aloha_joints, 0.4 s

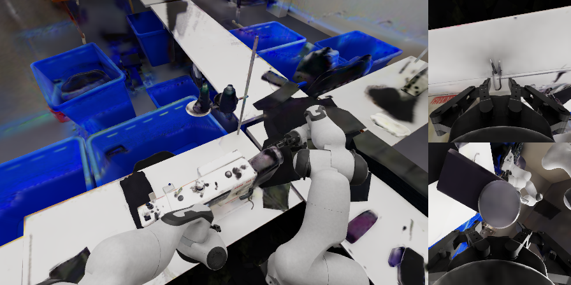R joints -39 58 -18 -72 64 45 50, 475 -527 218, 0 100 2, -50 -1 87, 85. L joints 7 22 -49 -149 104 149 6, 311 -30 37, 44 -3 -90, 13 99 3, 44. Camera 149 0 1004, 52 -27 -81, -46 -89 0
[0.125, 0.390, -0.855, -2.595, 1.820, 2.597, 0.112, 0.52, -0.673, 1.004, -0.316, -1.255, 1.110, 0.790, 0.866, 1.00]

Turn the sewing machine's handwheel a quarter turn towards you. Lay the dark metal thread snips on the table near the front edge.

[0.102, 0.481, -0.825, -2.553, 1.896, 2.564, 0.056, 0.51, -0.671, 0.992, -0.320, -1.265, 1.105, 0.794, 0.859, 1.00]
